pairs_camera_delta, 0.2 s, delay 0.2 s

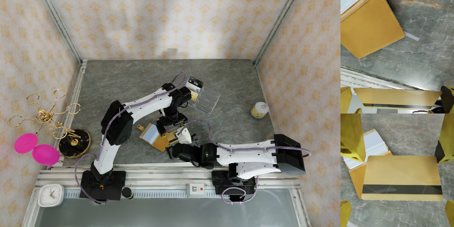R 40 134 915, -36 -23 90, 88 -39 25, 92. L 16 87 943, 9 72 69, 89 -37 27, 84. Camera 960, 2 -49 -87

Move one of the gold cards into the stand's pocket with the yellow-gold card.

R: position x=+7 y=+11 z=+4 rotation rx=-1.9 ry=+1.6 rz=-1.2 grip=+1 | L: position x=+4 y=-51 z=+0 rotation rx=+12.7 ry=+4.1 rz=+4.7 grip=-11
